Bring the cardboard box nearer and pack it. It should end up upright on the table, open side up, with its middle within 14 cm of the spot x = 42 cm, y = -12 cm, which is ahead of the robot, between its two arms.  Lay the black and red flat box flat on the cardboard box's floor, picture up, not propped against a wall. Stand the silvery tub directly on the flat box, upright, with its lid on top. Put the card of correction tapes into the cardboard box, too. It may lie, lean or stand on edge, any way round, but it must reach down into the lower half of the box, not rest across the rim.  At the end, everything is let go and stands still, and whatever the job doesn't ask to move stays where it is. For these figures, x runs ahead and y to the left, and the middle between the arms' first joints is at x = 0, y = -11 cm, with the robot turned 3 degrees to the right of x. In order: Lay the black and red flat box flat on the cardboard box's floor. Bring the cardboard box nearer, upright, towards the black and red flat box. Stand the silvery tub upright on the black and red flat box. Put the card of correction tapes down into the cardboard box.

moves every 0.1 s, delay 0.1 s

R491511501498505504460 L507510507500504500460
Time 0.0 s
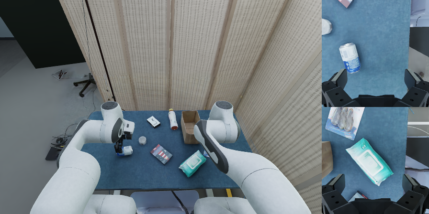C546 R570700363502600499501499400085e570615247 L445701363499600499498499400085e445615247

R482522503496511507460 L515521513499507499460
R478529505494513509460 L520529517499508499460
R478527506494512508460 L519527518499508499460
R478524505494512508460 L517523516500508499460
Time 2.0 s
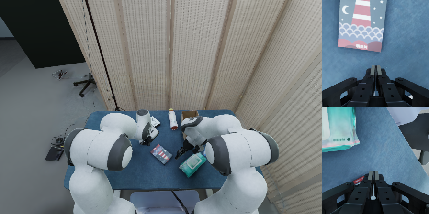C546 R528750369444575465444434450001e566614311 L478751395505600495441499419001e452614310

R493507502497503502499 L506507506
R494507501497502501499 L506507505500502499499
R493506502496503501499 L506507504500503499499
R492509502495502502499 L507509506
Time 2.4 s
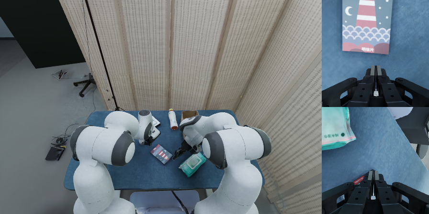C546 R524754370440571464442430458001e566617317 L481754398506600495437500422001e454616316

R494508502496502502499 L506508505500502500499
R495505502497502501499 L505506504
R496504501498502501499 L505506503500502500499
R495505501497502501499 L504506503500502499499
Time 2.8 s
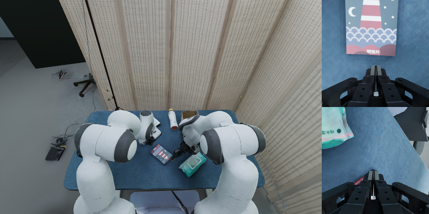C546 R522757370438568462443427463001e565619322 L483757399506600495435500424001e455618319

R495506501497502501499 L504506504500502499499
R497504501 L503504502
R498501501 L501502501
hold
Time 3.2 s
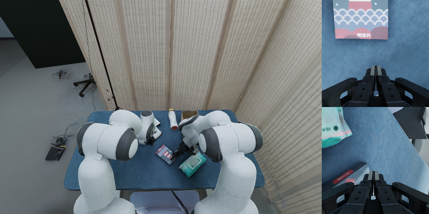C546 R521759370437567461442426466001e565620324 L484759400507600495434500425001e455619321

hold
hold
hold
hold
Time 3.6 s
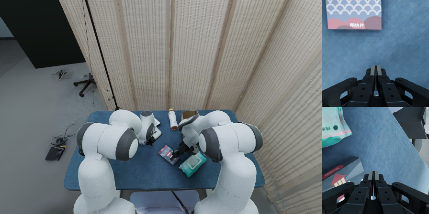C546 R520759370437567461442426466001e565620323 L484759400507600495434501425001e455619321

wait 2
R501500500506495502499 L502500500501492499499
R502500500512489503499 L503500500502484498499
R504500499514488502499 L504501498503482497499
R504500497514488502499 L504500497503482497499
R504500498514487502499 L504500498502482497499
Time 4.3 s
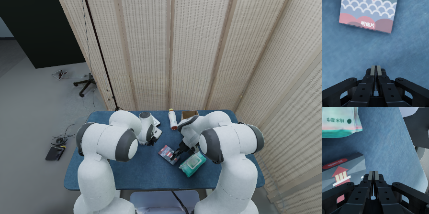C546 R521758370439571464454432443001e565619321 L485759400512599501456506411001e455618320

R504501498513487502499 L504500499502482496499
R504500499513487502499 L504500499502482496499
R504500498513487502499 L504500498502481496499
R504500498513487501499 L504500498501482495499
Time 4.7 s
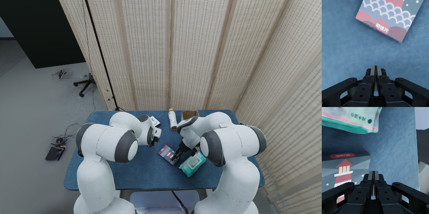C546 R522758370443575467470444423001e564617318 L487759400516598507483510402001e455618319

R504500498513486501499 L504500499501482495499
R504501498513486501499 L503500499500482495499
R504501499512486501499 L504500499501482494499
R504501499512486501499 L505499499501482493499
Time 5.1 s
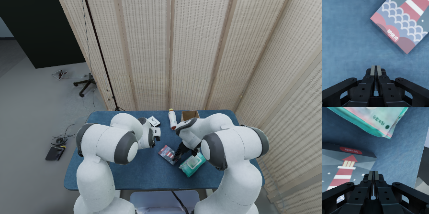C546 R524758369448580470489460409001e564616315 L488759400522597513512511401001e456617318

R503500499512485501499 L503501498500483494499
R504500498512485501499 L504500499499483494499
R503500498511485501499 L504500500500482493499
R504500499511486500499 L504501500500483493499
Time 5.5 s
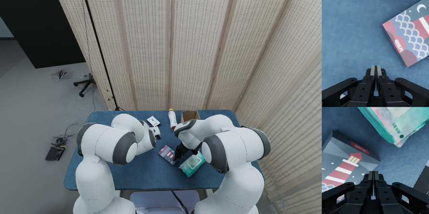C546 R525758369452583473512476404001e564615313 L490759400527594520539508408001e455617318

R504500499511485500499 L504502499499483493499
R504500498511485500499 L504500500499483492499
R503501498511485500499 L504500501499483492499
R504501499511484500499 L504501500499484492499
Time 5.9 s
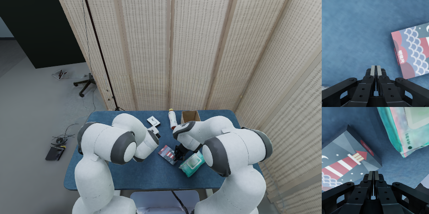C546 R526759369456587477533492406001e564614310 L491759399531591526562501422001e455618320

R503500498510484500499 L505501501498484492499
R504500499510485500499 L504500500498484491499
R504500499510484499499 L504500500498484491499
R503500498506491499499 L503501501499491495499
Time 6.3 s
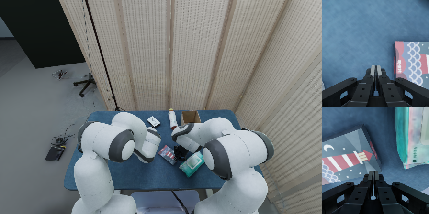C546 R528759368461590481555506417001e564613308 L492759399536588531579489440001e453619321

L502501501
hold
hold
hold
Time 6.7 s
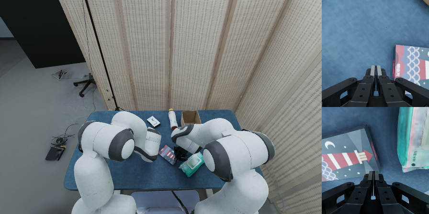C546 R528759368461590481556507418001e563613307 L493759399536588532580489441001e453619322

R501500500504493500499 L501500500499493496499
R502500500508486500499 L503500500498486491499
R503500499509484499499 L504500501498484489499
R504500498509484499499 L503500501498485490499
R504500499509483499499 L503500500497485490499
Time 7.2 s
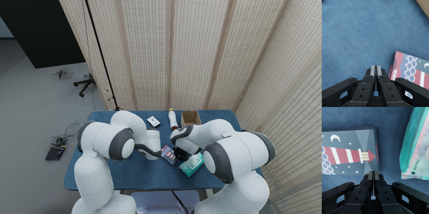C546 R529759368465592485574517435001e563612306 L494759399540584537589475461001e453619322

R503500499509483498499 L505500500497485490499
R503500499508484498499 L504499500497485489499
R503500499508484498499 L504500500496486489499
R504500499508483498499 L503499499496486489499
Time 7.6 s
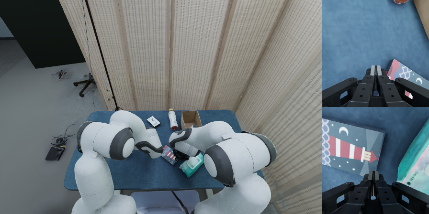C546 R531759368470595488588523458001e563611304 L496759399545579543589458484001e452619322

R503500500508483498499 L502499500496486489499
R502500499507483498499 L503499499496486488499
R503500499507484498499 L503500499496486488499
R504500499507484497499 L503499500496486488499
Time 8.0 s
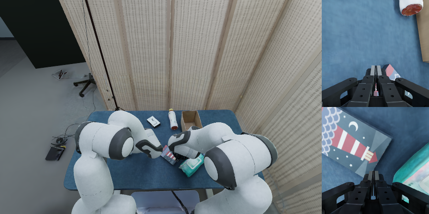C546 R532759368475596492596524485001e563611302 L497759398548573548582443506001e451619322

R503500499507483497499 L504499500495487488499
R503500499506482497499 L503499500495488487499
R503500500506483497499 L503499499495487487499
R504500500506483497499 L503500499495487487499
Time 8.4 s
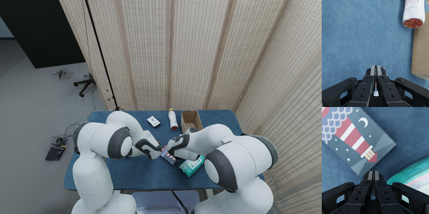C546 R534759368480598496597520513001e562611301 L499759399552567553566429526001e450619322

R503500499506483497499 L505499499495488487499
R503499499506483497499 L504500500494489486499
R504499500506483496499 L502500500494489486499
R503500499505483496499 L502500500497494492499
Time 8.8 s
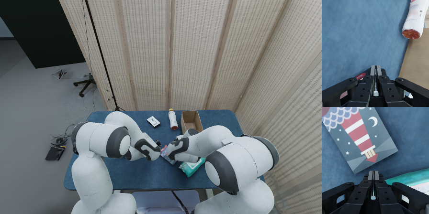C546 R535759368485599500591514539001e562610299 L500759398555561557544421542001e448619323

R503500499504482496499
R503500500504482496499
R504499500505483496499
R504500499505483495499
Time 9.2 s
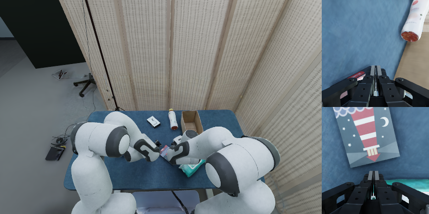C546 R537759369490599504577506563001e562610298 L500759398556560557542420543001e448619323

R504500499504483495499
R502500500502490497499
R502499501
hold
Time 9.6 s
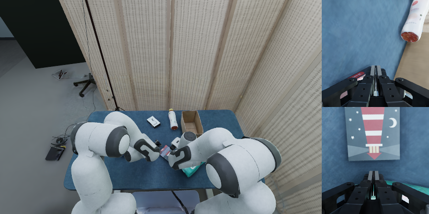C546 R537759369493600506567500574001e563610298 L500759398556560557542420543001e448619323

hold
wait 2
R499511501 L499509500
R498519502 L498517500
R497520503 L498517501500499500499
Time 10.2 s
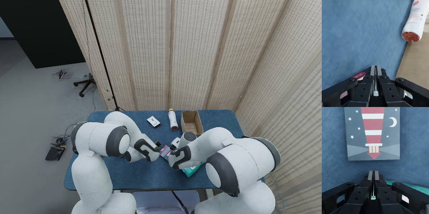C546 R537763368493600506567500575001e562611301 L500762398555561557543420543001e447621325

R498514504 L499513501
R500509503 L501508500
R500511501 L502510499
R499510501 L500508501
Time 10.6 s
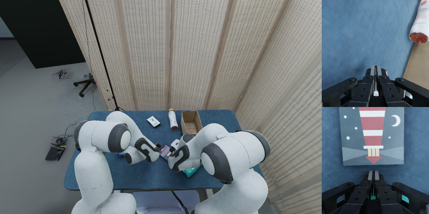C546 R537768369493600506567500575001e561613308 L500766398555561558542421543001e447623329

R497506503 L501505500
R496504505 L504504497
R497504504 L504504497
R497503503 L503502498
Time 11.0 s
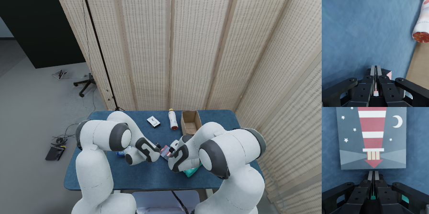C546 R536770370493600506567500575001e560614311 L501768397555561558542421543001e447625331

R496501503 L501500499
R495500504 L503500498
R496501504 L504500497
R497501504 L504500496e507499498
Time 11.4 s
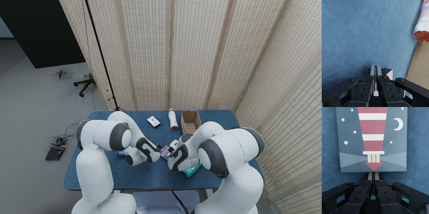C546 R535770370493600506567500575001e560615312 L501768397554561558542421543001e448625331

R497500504 L503500496e506499498
R497500504 L503500496
R497500504 L503500496
R497500504 L504500497
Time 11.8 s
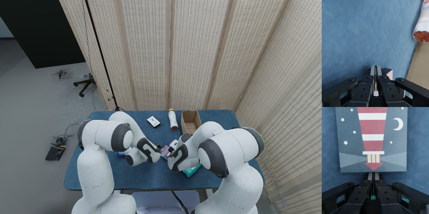C546 R535770371494600506567500575001e560615312 L501768397554561558542421543001e449625331

R497500504 L504500496
R497500504 L504500496
R497500504 L504500496
R497500504 L504500496
R497500503 L504500496
R497500504 L504500496
R497500504 L504500496
R497500504 L504500496
R497499504 L503500498
R497499504 L502500499
R497496503 L502500499
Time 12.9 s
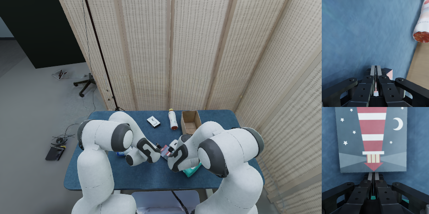C546 R535770371494600506567500575001e560615312 L501768398554560559542420543001e449625331

R497494502 L502501498
R497489502 L502501497
R497485503 L502501498
R496481503500500500499 L502501498
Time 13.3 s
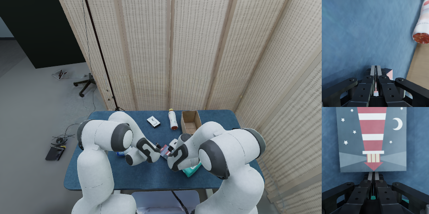C546 R535767371494600506567500575001e560614309 L500768398554560559542420543001e448625331

R495480504 L502501498
R494480505500500499499 L502501498
R494481506 L503501498
R493481507 L503501498
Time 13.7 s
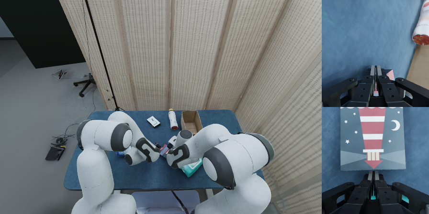C546 R533759373495600505566500575001e562611302 L499768399554560559542420543001e448625331

R493481507499500500499 L503501497
R491482508 L504500497
R490483508 L504500498
R489484509 L504500498
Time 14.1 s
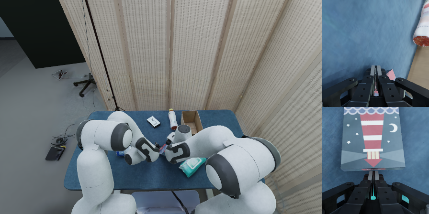C546 R531752375496600504566500575001e562610297 L498768399553561559542421544001e448625331

R489485509500500500499 L505500497e506499498
R488485510 L505499497e506499498
R488486510 L506498497
R488488510500500499499 L506498497
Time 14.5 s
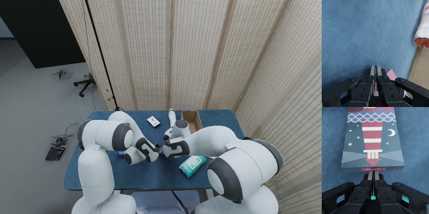C546 R527746379496600503566500575001e562609295 L498769400553561559542421544001e449625331

R488489510 L506498497
R487491511 L505498498
R487492511 L505498498
R487494511499500499499 L505498498
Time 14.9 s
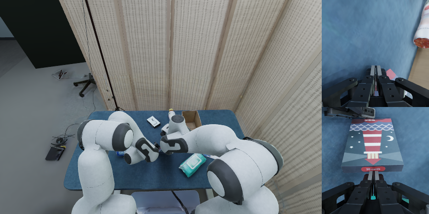C546 R522740383497600503566500575001e562609295 L497769400554561558542421544001e449625331

R487495511 L505499498
R487497511 L504499498
R487498511499500500499 L504499498
R488500510 L504499499
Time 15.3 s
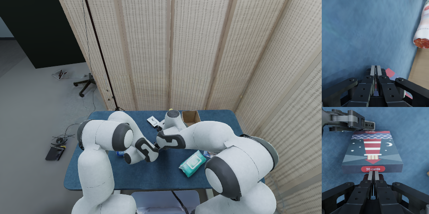C546 R517736388498600503566499575001e561610298 L497769400554561558542421544001e448625331

R487501511498500499499 L504499499
R488502510 L503499500
R488503510 L502499500
R490504509498500499499 L497496501
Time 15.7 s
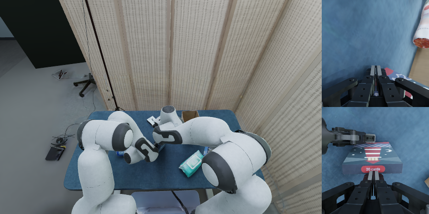C546 R511735392498600502566500575001e559611302 L497769400554561558542421543001e448625331

R492505507 L492494502
R494505505 L486487497
R497505503 L484482491
R501504499 L485479486
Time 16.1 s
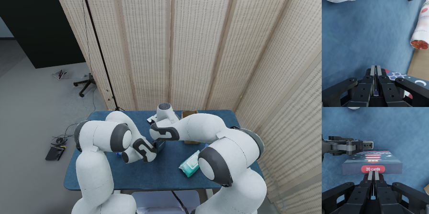C546 R507734396498600501566500575001e558613306 L494765400555561558542420543001e447623328

R502504497 L487481488
R503504497 L490489493
R503502497 L492492495
R503500497 L493491495
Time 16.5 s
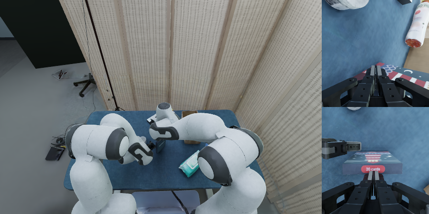C546 R506734397498600501566500575001e558613307 L489759395555561558542420543001e447617318

R502499497 L492489495
R502498498 L493491495
R502498498 L496495497
R501495498 L497498499
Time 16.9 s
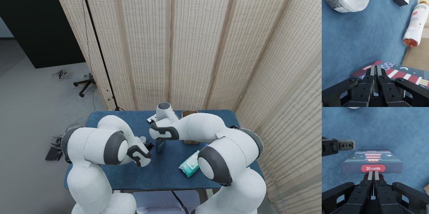C546 R507734396499600501566500575001e558613307 L487755393555561558542420543001e448615314

R501492498 L498499501
R501490499
R501491499
R501495499
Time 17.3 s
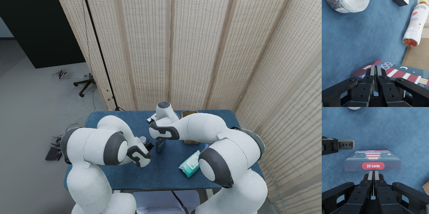C546 R507731396499600501566500575001e558613305 L487755393555561558542420543001e448614313

R501498498
R501499498
R501499498
R501499498
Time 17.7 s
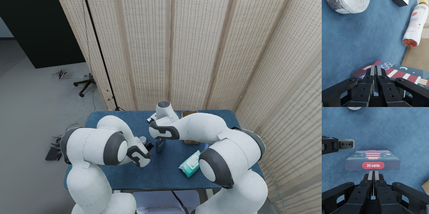C546 R507731396499600501566500575001e558612305 L487755393555560558542420543001e447614313

R501499498
hold
hold
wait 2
R509492505500502499540 L500487505500502503540
